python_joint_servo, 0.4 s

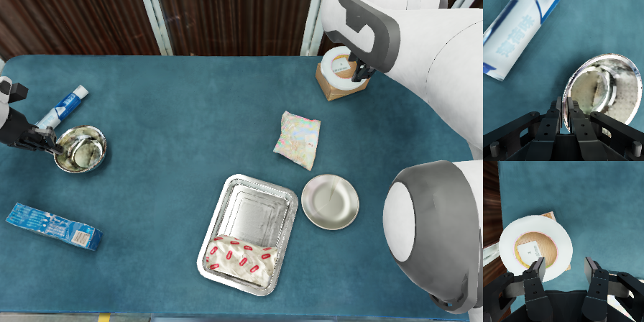R joints 1 38 -4 -85 3 123 39, 714 -278 137, 0 0 -100, -100 -3 0, 50. L joints 5 34 22 -110 -37 126 4, 545 444 48, -2 -34 -94, 2 -94 34, 6. Camera 198 -21 831, 37 1 -93, 0 -100 -1
right.servo_j([0.021, 0.664, -0.074, -1.487, 0.057, 2.149, 0.687])
right.gripper.move(0.050)
left.servo_j([0.081, 0.585, 0.383, -1.926, -0.651, 2.194, 0.074])
left.gripper.move(0.006)

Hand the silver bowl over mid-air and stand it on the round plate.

right.servo_j([0.020, 0.664, -0.073, -1.487, 0.057, 2.149, 0.687])
left.servo_j([0.075, 0.545, 0.392, -1.950, -0.654, 2.195, 0.090])
left.gripper.move(0.000)
